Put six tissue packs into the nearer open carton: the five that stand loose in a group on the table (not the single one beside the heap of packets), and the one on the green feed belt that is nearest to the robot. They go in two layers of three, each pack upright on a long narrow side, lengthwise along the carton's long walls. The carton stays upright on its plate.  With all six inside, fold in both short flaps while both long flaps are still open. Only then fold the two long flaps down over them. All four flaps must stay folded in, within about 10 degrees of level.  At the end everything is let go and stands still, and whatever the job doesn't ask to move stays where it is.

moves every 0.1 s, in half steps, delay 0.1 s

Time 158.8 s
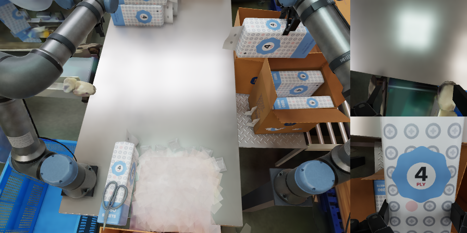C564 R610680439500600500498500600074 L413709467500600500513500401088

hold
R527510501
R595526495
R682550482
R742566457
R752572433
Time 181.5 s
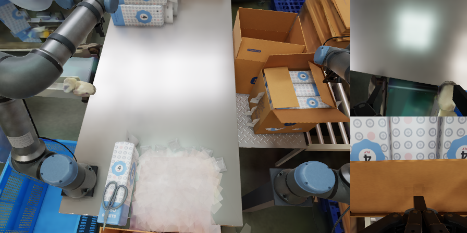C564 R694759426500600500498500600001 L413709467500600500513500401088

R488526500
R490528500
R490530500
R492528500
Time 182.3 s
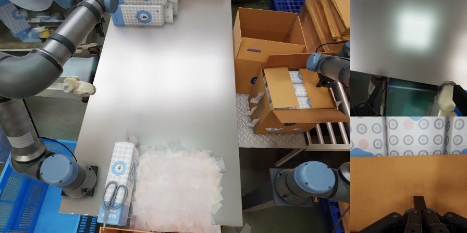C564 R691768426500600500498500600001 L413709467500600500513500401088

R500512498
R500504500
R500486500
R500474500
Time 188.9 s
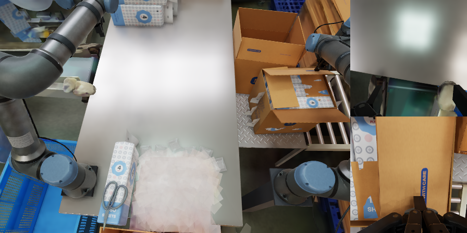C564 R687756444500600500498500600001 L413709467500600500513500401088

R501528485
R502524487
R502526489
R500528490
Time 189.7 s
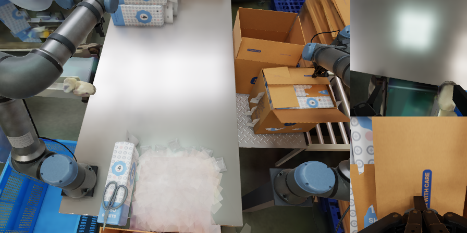C564 R688765440500600500498500600001 L413709467500600500513500401088

R501520496
R501520496
R500514498
R500506500
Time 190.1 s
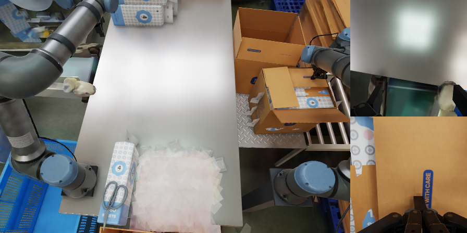C564 R688769440500600500498500600001 L413709467500600500513500401088

R500488500
R500476500
R500466500
R500464502
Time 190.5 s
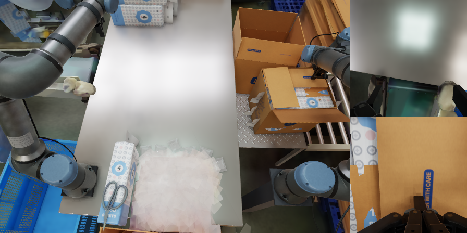C564 R688767439500600500498500600001 L413709467500600500513500401088

R500464502
R500464502
R500476502
R500488502
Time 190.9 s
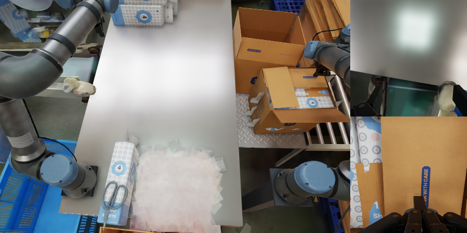C564 R688761439500600500498500600001 L413709467500600500513500401088

hold
hold
R508500490498498502500
R533504461493498507500
R563508416487496517500
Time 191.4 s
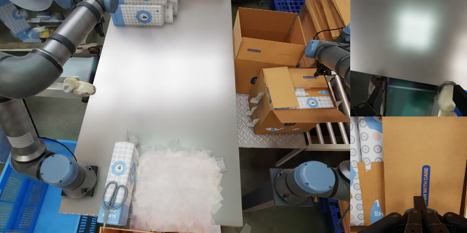C564 R689761438499600499497501600001 L413709467500600500513500401088

R587510372483496526500
R596506340483496536500
R593502314484498544500
R581492302490500551500
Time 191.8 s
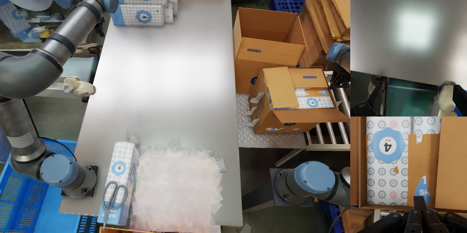C564 R704762415482598489494510599001 L413709467500600500513500401088

R565484303498504553500
R547476317506506552500
R531470339511510547500
R518470366514510540500
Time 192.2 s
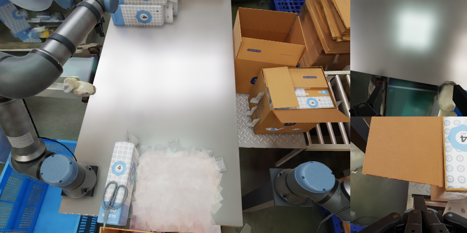C564 R715759380451586489493509599001 L413709467500600500513500401088

R509474400514510530500
R504482438510506518500
R501492473506504509500
R499498494
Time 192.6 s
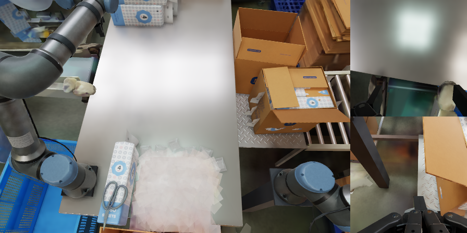C564 R717754363436577498497500600001 L413709467500600500513500401088

hold
hold
hold
R500514500
R500526500
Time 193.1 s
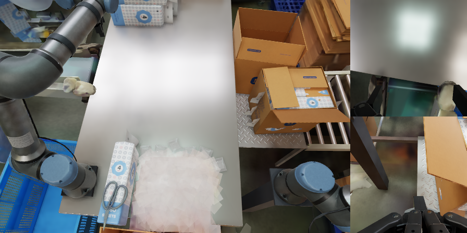C564 R717754363436576499498500600001 L413709467500600500513500401088

R500534498
R500532498
R491528498
R484526499
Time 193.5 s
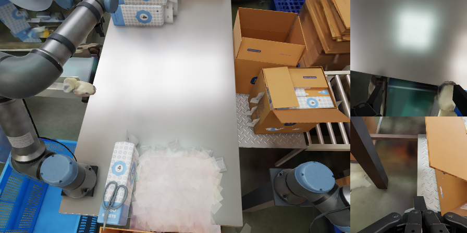C564 R717759362436576499498499600001 L413709467500600500513500401088

R475526499
R482518502
R480506504
R477492509
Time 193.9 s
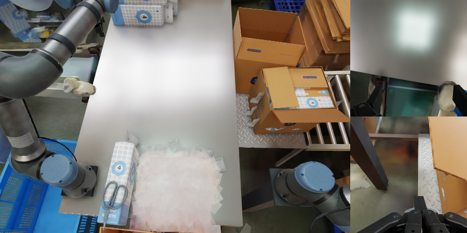C564 R714764362435576499498500600001 L413709467500600500513500401088

R471488508
R481490506
R492486510
R499480516
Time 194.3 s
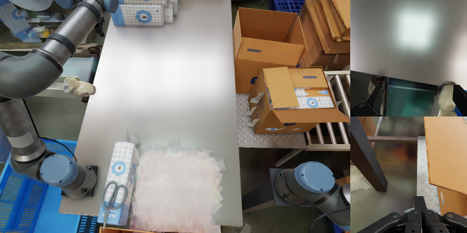C564 R710762364435576499498500600001 L413709467500600500513500401088

R500474522
R500476520
R500476520
R498476521
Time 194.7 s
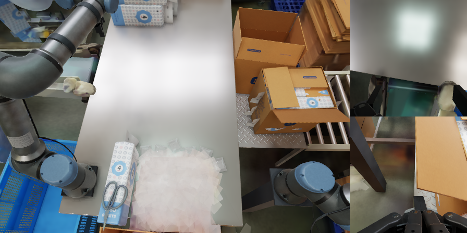C564 R710758367435576499498500600001 L413709467500600500513500401088

R499476525
R498478523
R501480524
R499480527
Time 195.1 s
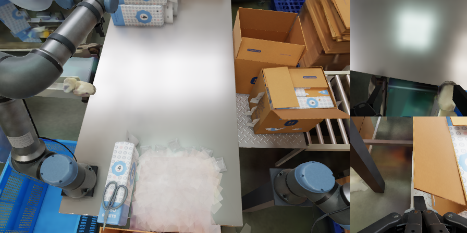C564 R710754371435576499498500600001 L413709467500600500513500401088

R500482529
R499484527
R499488527
R500490529
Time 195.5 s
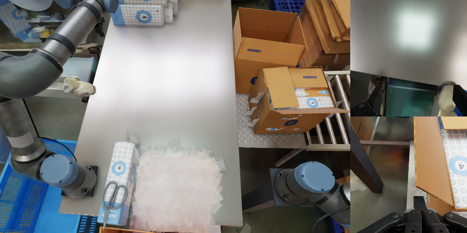C564 R710751376436576499498499600001 L413709467500600500513500401088

R498492531
R500492529
R498494529498500498500
R498494531499500496500
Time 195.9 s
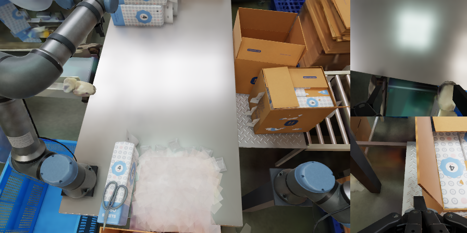C564 R710749381436577499498500600001 L413709467500600500513500401088

R498496533
R500496531501500496500
R498498531500500492500
R496498531500500490500
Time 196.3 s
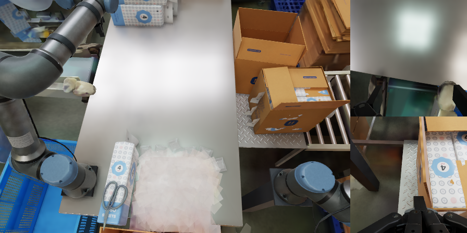C564 R709748387438578499498500600001 L413709467500600500513500401088

R498498531500500488500
R500498529500500490500
R498500531501500484500
R496502529500500482500
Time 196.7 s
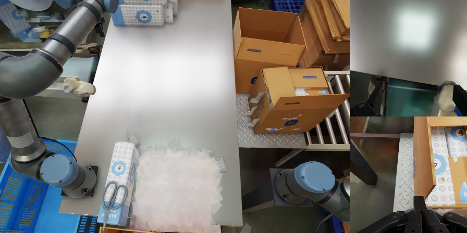C564 R709748392443582499498500600001 L413709467500600500513500401088

R494502532500500478500
R495502525500500482500
R493504526500500478500
R493508524501500475500
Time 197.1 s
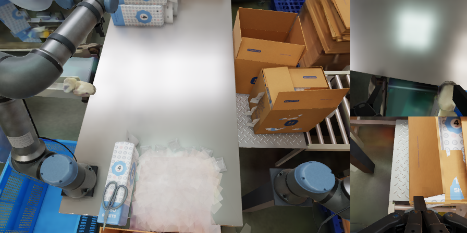C564 R708749398454589499498500600001 L413709467500600500513500401088

R493508526501500473500
R491510524501500473500
R489512525499500474500
R487514525501500473500
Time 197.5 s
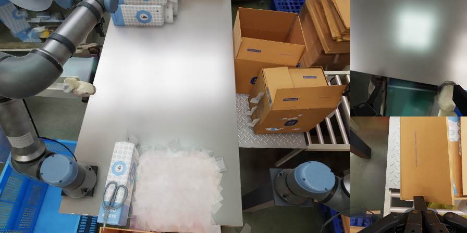C564 R706751402470595499498500600001 L413709467500600500513500401088

R491510518500500482500
R491512514501500484500
R489516515499500484500
R485522517500500480500
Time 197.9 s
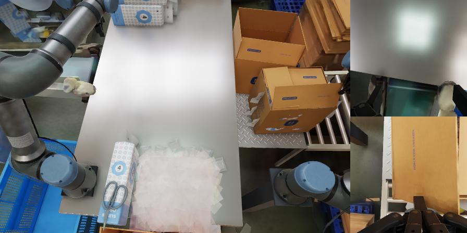C564 R705753406482598499498500600001 L413709467500600500513500401088

R485520515500500482500
R487520515501500485500
R489522515502500487500
R489526516499500486500
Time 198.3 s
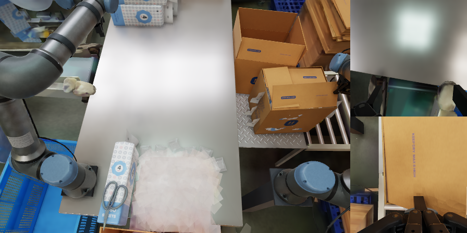C564 R702757409493600500498500600001 L413709467500600500513500401088

R490526512500500488500
R494528511498500492500
R498530509
R498534509
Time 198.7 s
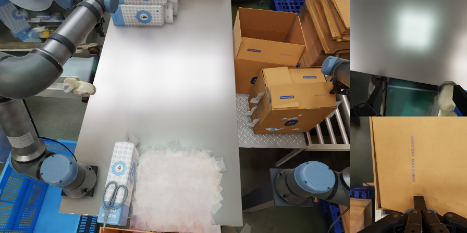C564 R701761411499600500498500600001 L413709467500600500513500401088

R498530509
R499526504
R498522502
R500520500
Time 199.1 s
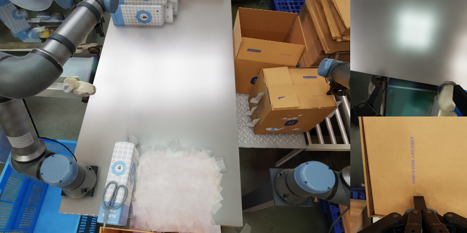C564 R700766413499600500498500600001 L413709467500600500513500401088

R500520502
R500514500
R500508500
R500492498
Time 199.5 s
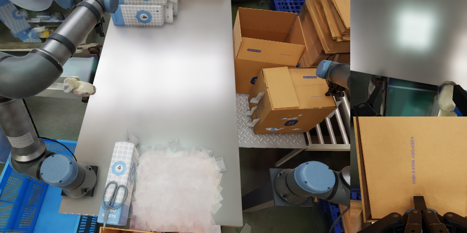C564 R700769413499600500498500600001 L413709467500600500513500401088

R500478500
R500466500
R500472502
R500474500502500498540
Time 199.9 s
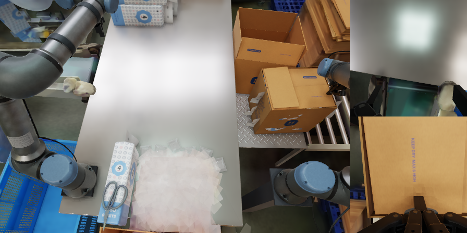C564 R700765413499600499498501600001 L413709467500600500513500401088

R500472500502500498540
R500466500500500500540
R502474500498500500531
R502474502500500500540
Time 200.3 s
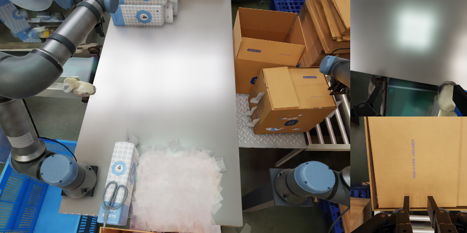C564 R700760413500600500498500600031 L413709467500600500513500401088

R502472500502500500540
R500466500502500500540
R500472500500500500531
R500484502500500500519
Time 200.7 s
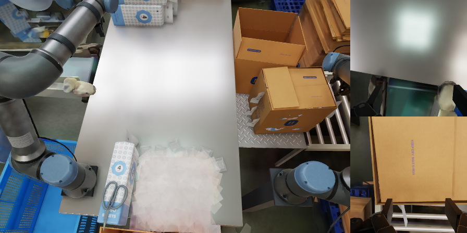C564 R700755413500600500498500600074 L413709467500600500513500401088

R500494502500500500507
hold
hold
R488480513
R455432538
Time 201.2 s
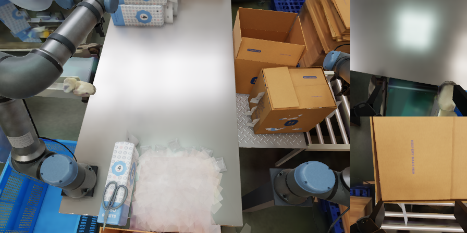C564 R700754413500600500498500600088 L413709467500600500513500401088

R407368564
R369316571
R354300554
R367318529
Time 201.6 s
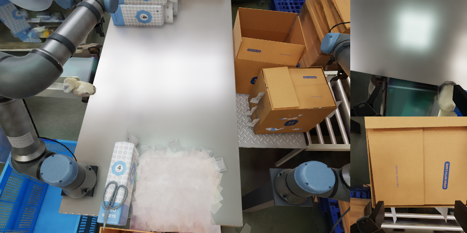C564 R683730423500600500498500600088 L413709467500600500513500401088

R408376508
R458440502
R490486500
hold
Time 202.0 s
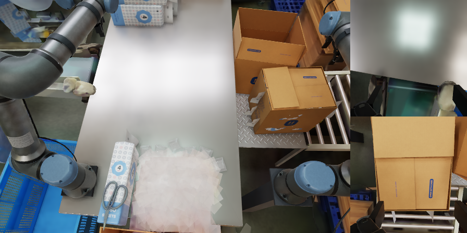C564 R668709426500600500498500600088 L413709467500600500513500401088

hold
hold
hold
hold
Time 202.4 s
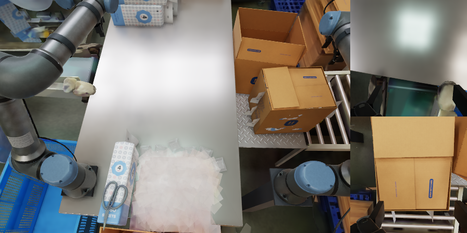C564 R668709426500600500498500600088 L413709467500600500513500401088

hold
hold
hold
hold
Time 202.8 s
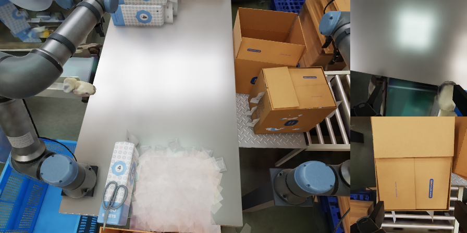C564 R668709426500600500498500600088 L413709467500600500513500401088

hold
hold
hold
hold
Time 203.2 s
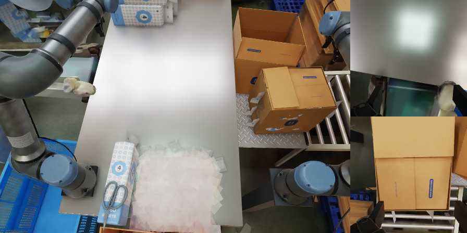C564 R668709426500600500498500600088 L413709467500600500513500401088

done
